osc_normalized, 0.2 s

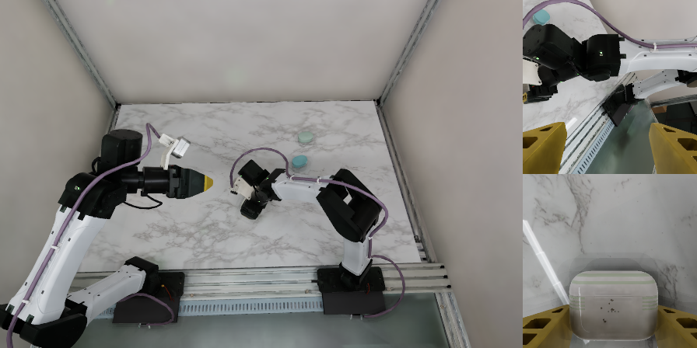R 257 -2 15, 14 31 -94, 90 -43 0, 58. L 171 99 350, 19 -88 -43, -50 -47 73, 59. Camera -147 -17 938, 50 -2 -87, -3 -100 1

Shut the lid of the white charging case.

[-0.006, -0.004, -0.004, -0.004, 0.002, 0.003, -0.83, 0.000, 0.000, 0.000, 0.000, 0.000, 0.000, -0.27]
